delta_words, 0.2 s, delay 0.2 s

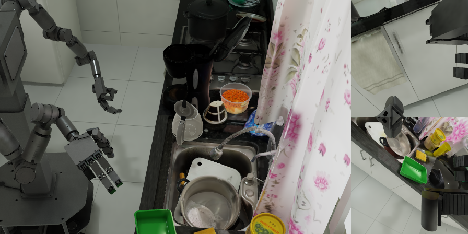R -238 1190 1001, 51 85 10, -6 -8 99, 123, tips -60 -28 152, -102 -168 146, -78 -190 142, -5 -90 64. L -347 1686 1964, 79 47 38, 39 9 -92, 122, tips -62 51 146, -92 188 127, -71 214 122, -11 105 32. Base. Head 0 48. Camera 1516, 0 68 73, 100 0 0

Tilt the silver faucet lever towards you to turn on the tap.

R right 0 tipaway 0t500500500i500500500m500500500r500500500 L right 0 tipaway 0 open 2t501500500i500500500m500500500r500500500 B519501522
